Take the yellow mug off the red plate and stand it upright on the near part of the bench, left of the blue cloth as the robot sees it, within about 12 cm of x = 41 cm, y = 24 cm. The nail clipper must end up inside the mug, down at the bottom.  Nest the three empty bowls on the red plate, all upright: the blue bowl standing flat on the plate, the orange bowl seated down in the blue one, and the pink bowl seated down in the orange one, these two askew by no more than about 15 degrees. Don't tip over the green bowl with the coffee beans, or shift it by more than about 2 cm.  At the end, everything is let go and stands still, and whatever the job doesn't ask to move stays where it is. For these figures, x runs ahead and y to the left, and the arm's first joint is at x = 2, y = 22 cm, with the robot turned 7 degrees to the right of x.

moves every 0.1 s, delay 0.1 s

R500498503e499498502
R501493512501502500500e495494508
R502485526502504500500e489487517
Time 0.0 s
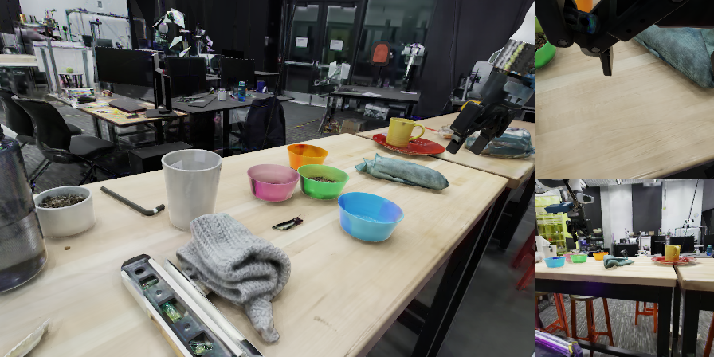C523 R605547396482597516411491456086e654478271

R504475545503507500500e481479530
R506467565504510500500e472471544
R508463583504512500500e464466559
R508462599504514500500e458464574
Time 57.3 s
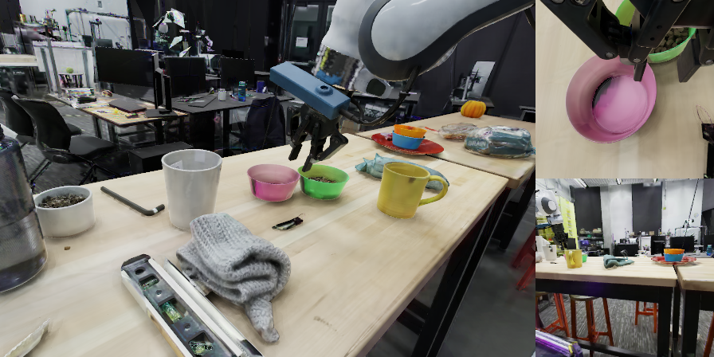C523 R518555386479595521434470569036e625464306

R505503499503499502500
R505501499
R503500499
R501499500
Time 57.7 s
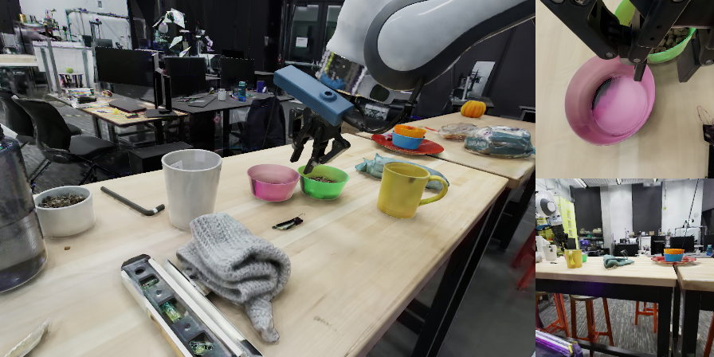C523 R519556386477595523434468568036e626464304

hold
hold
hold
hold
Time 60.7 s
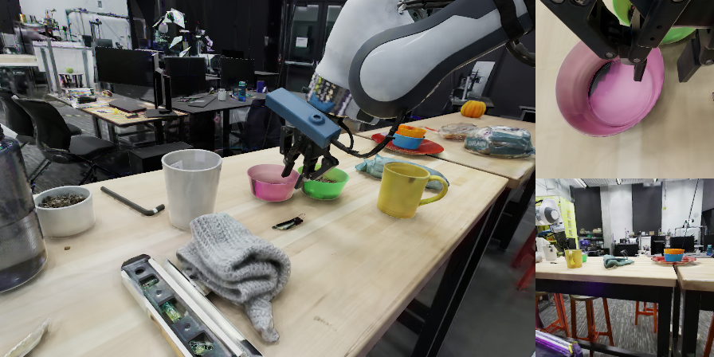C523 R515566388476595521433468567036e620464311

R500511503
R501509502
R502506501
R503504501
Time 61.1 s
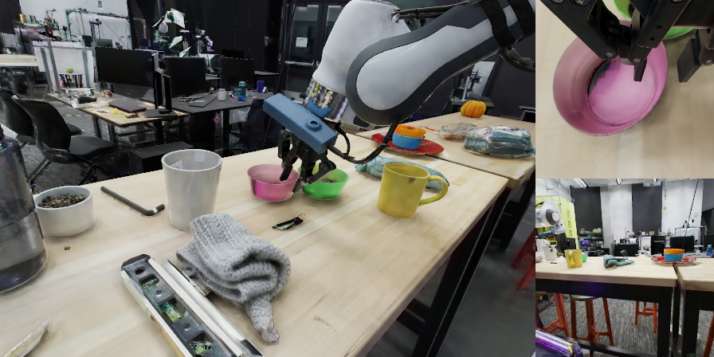C523 R515568389476595521433468567036e619464312

R503502500501502499464
R503501500501502499464
R503501500501502499468
R503501500501501499477
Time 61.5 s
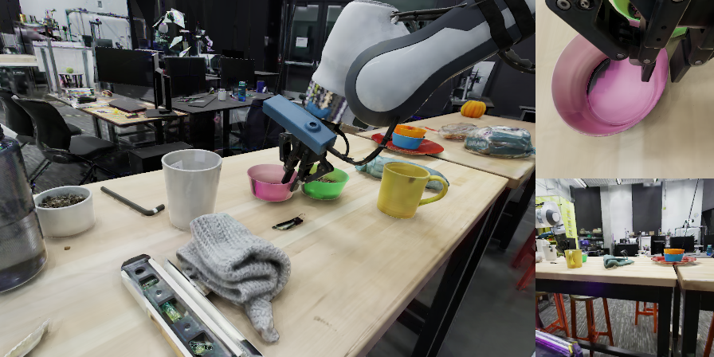C523 R515569389477595522433468567017e619464312

R502501499501501499487
R502502499501501499494
R502502499500500500495
R502501499500500500495
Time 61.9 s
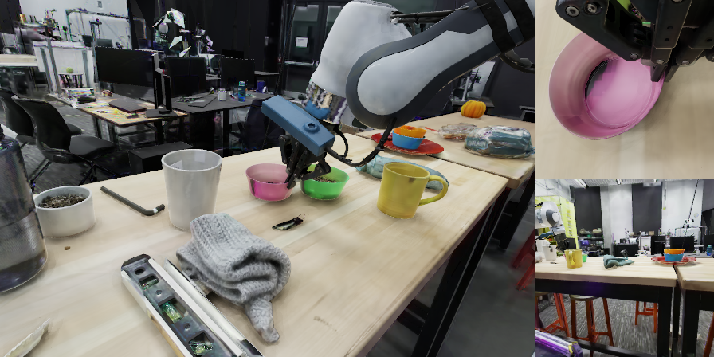C523 R515568389477595523434468568005e619464312

R503501499
R503502499
R503501499
R502501499
R502501499
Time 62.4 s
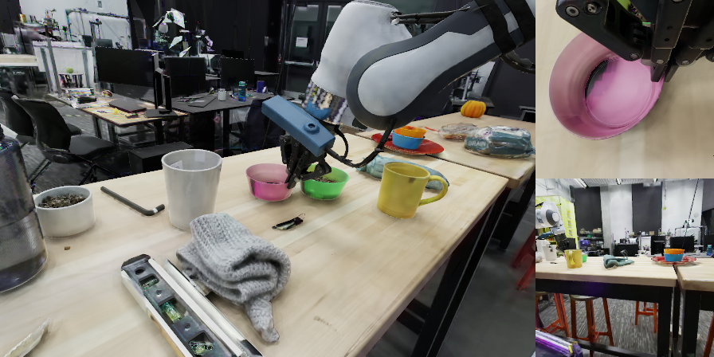C523 R515569389477595523434467568005e619464312

R502501499
R502501499
R502501499
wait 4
R500489500
R500478500
R500461500
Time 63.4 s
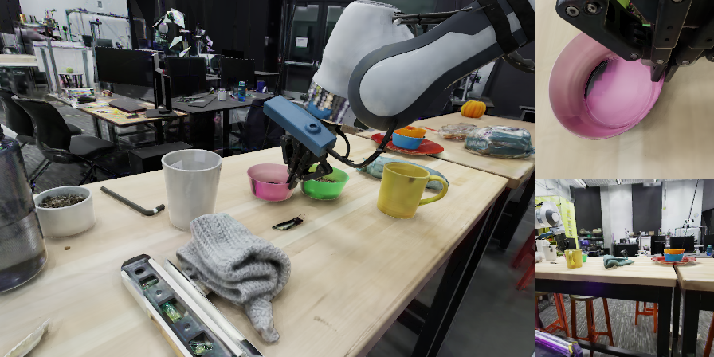C523 R516568389477595523434467568005e620464311

R498445499
R495433499
R494429499
R494446498
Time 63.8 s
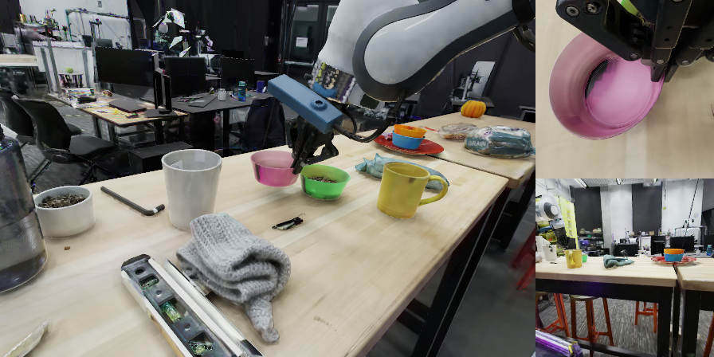C523 R517558389478595523435468569005e623464308

R494464499
R494480499
R494488500
R494489500
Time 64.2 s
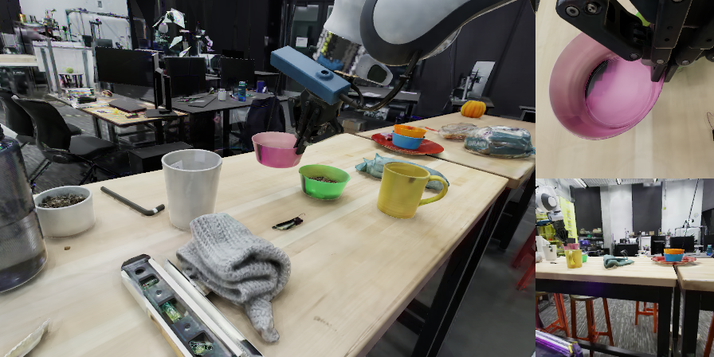C523 R517549389478594524435467568005e625464305

R493489500
R493490500
R494493501
R496497501
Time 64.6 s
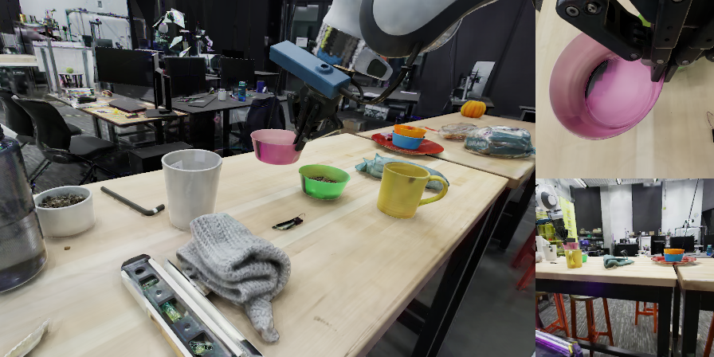C523 R516547389477595524434467568005e625464305

R498500501
R499502501
hold
hold
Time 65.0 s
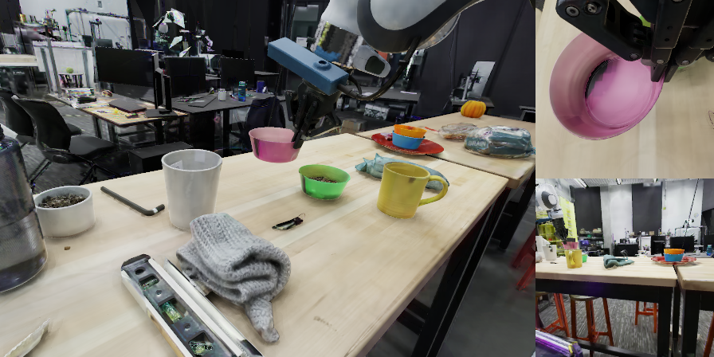C523 R515546389477595523434468568005e625464305

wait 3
R501498507500501500495e499500502
R505494529499504501495e494500511
R513488562498509503495e488500524
R527484601497515504495e481502541
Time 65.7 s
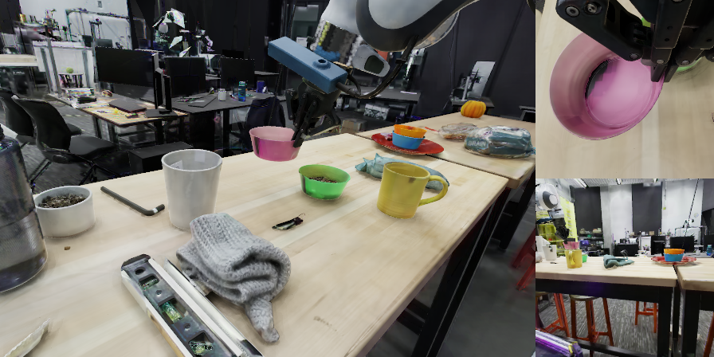C523 R516545392477595523436467569005e624464307

R547483637496521505495e477505559
R537490608496516503495e480505550
R554492624496518503495e481510561
R578494638497522503495e485515570
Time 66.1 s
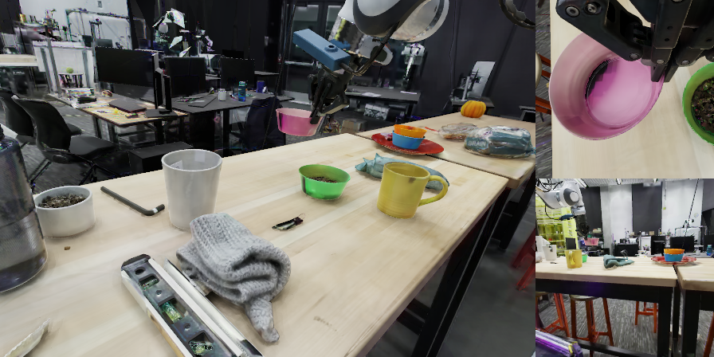C523 R530540426477594525451466580005e621464319

R563494608498517503495e490513555
R595497623499520502495e495519564
R563499581499514501495e498515547
R597500597499518501495e505521556
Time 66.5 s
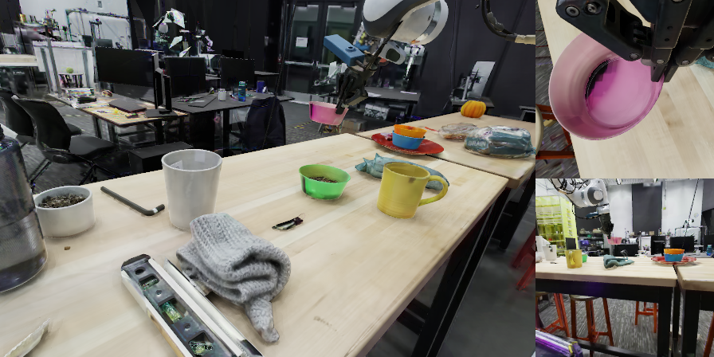C523 R555539461480594529469466589005e618468335

R630503605500522500495e513528564
R606502583500517500495e511524552
R628506582500518499495e517529555
R632508571500518498495e521532553
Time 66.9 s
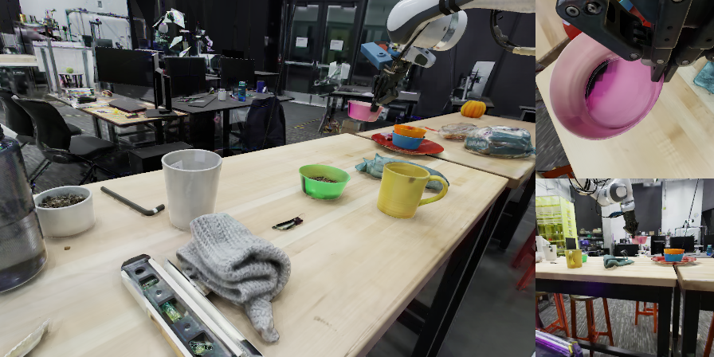C523 R591540488487594532487466593005e622473349

R596505551501514498495e517525540
R599505544501513497495e520526537
R586505534501511498495e518524532
R569503526500509498495e515520525
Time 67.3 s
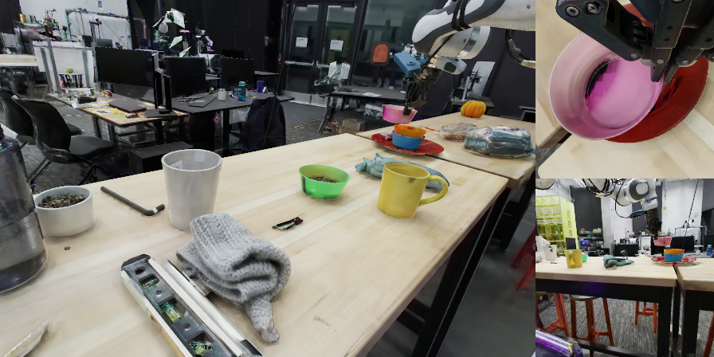C523 R625542502495594534500466594005e627480360

R544501517500506499495e510515518
R519500511
R504498506
R499497504
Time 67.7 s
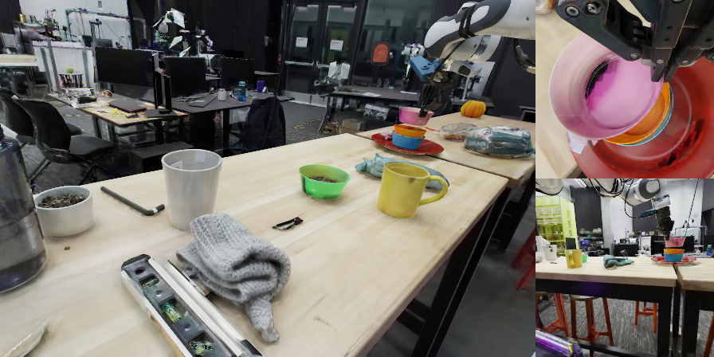C523 R639543507499594534505466594005e630484365

R500498502
R501499501
hold
R502500501
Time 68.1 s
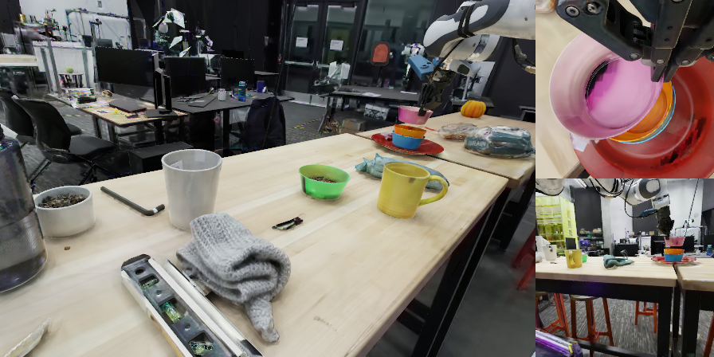C523 R639543508499594535505466594005e630485366

R502500501
hold
hold
hold
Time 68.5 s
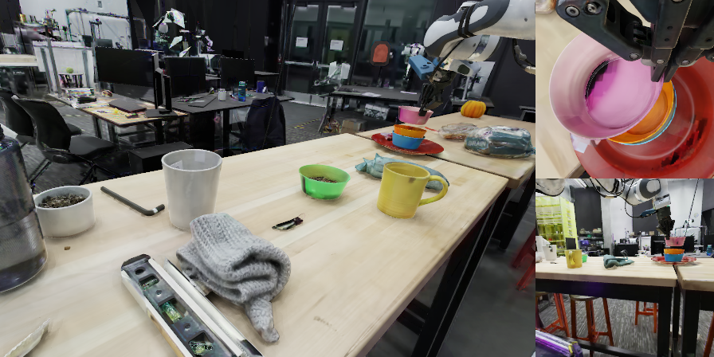C523 R639543508499594534505466594005e630485366

hold
hold
hold
hold
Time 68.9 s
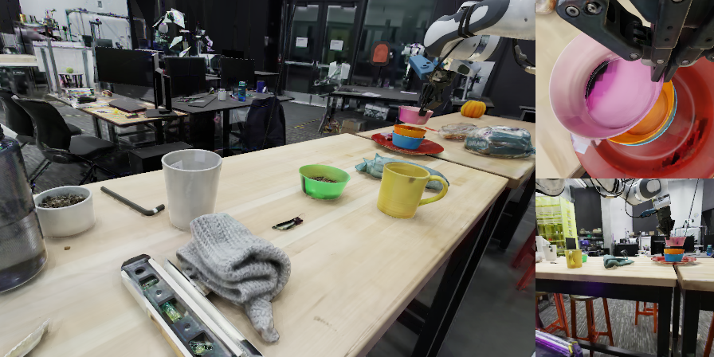C523 R639543508499594534506466594005e630485366

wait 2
R500510499
R500519499501499501495
R500523499
R500524500
R500521501
R500517501
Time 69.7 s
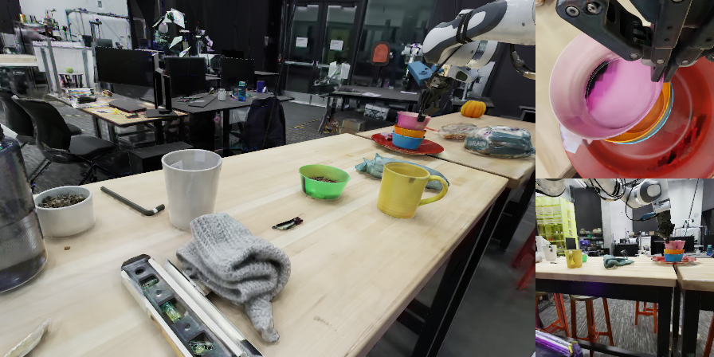C523 R639548508498594533507467594005e631485367

R500514501503499500495
R500509500503499500495
R500508500503499500495
R500509500503499500495
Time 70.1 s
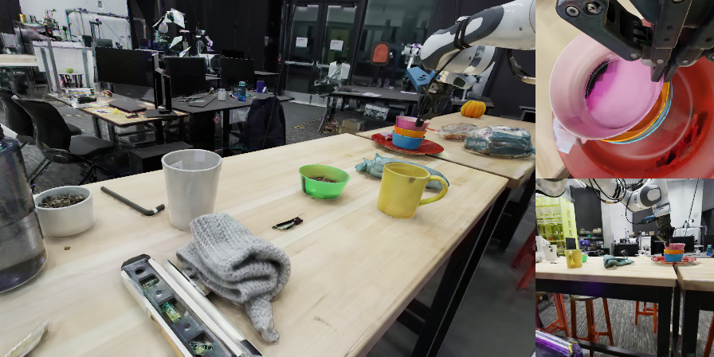C523 R639552508498594533507467594005e631486367

R500510501503499500495
R500510501503498500495
R500508501503498500495
R500505501503498499495
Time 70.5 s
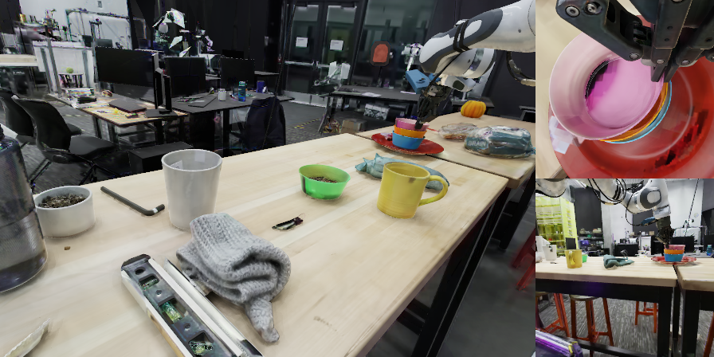C523 R639554508497594533508467594005e631486367

R501503500503498499495
R501503500503498499495
R501503500503498499495
R501503500502498499495
R500503498
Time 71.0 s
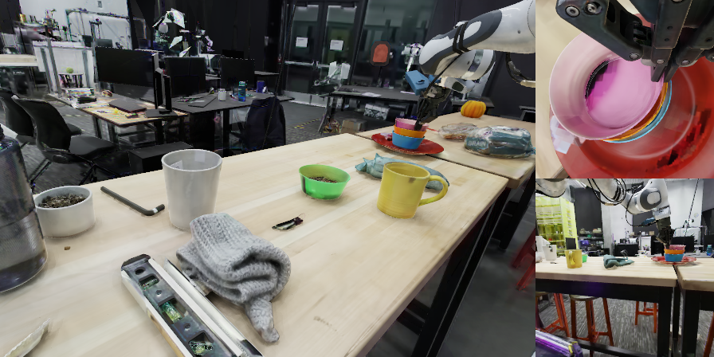C523 R639555508497594534508466594005e631486367

R500502497
R499501497
R499501497
R499501497
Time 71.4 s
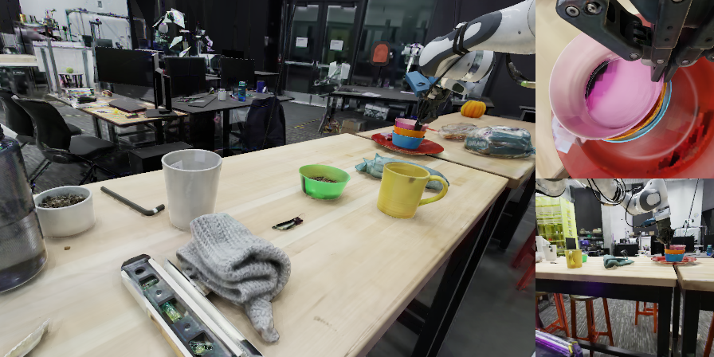C523 R639555509498593536506465593005e631486367

R499501497
R499500497
R499500498
hold
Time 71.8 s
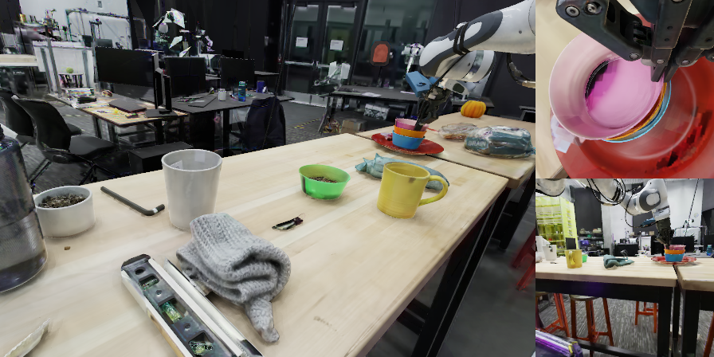C523 R639555508498593536506465593005e631485366

hold
hold
R499500499500500500523
R499500499500500500523
R500489495500500500528
